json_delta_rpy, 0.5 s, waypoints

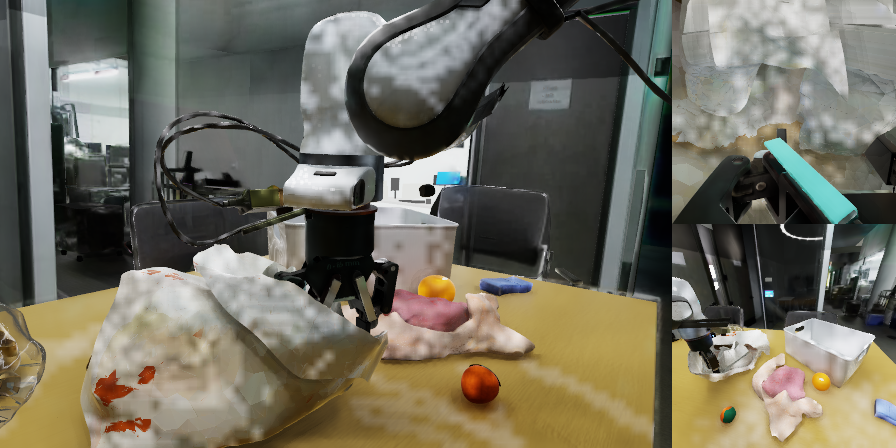R 410 131 78, 0 -5 -100, -30 -95 5, 61. Camera 84 489 294, 68 -72 -15, -72 -69 5

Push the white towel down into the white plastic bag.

{"arm": {"position": {"x": 0.7, "y": 1.6, "z": 26.1}, "rotation": {"roll": 0.0, "pitch": -0.3, "yaw": -0.1}}}
